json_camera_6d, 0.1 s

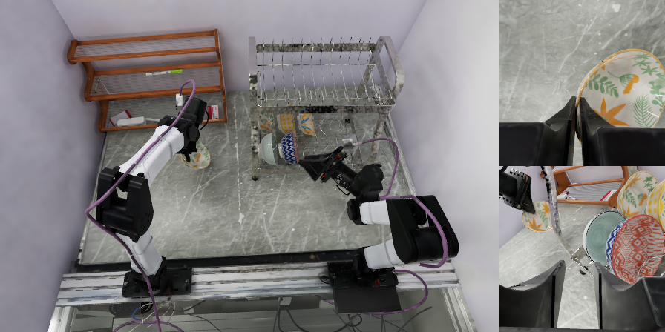R 175 -20 931, -74 -62 27, 59 -39 71, 33. L -228 -54 996, -34 -2 94, 94 3 34, 5. Camera 973, -1 -50 -86
{"right": {"position": [0.175, -0.020, 0.931], "rotation": [0.335, -0.684, -0.648, 0.586, -0.388, 0.712], "gripper": 0.033}, "left": {"position": [-0.228, -0.054, 0.996], "rotation": [0.035, -0.999, -0.011, 0.940, 0.029, 0.341], "gripper": 0.005}}

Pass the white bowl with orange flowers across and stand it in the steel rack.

{"right": {"position": [0.129, 0.005, 0.946], "rotation": [0.014, -0.517, -0.856, 0.572, -0.698, 0.431], "gripper": 0.034}, "left": {"position": [-0.215, -0.037, 0.952], "rotation": [0.343, -0.935, 0.096, 0.853, 0.352, 0.385], "gripper": 0.000}}
